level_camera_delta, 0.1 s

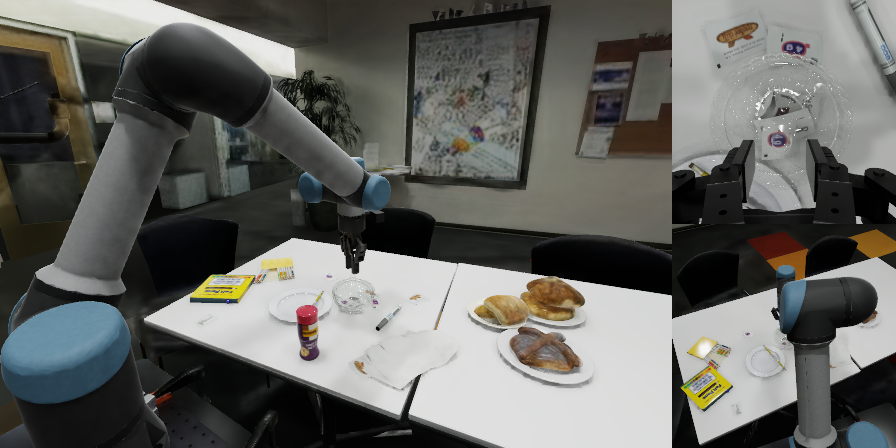R 36 392 874, 0 100 0, 39 0 -92, 33. Camera 527, -1 29 96, 100 3 0

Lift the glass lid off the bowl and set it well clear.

R500516501
